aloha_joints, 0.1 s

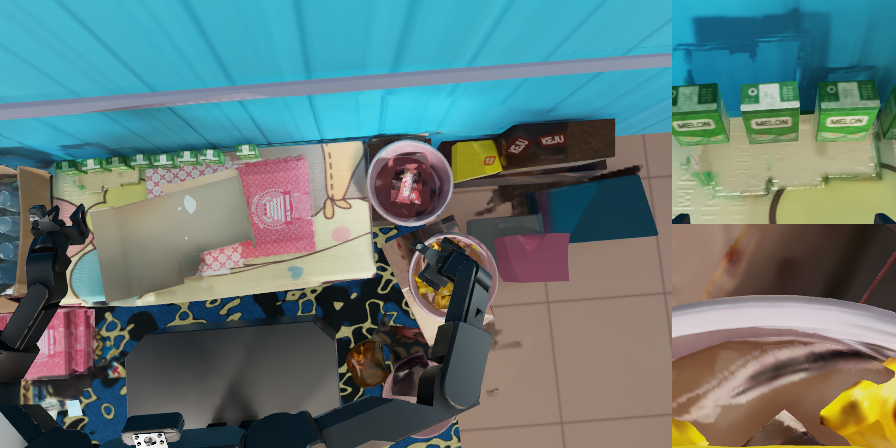R joints -33 68 45 -50 -28 66 23, 334 -590 50, 12 15 -98, 78 -63 0, 86. L joints 33 -50 -43 102 54 35 -40, 534 324 201, 82 0 -57, -1 -100 -1, 59. Camera 342 -328 1377, 9 0 -100, -8 -100 -1
[0.580, -0.873, -0.752, 1.773, 0.950, 0.614, -0.699, 0.59, -0.570, 1.189, 0.790, -0.865, -0.495, 1.151, 0.398, 0.86]

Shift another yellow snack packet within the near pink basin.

[0.580, -0.873, -0.752, 1.773, 0.950, 0.614, -0.699, 0.60, -0.553, 1.175, 0.786, -0.862, -0.500, 1.127, 0.385, 0.83]
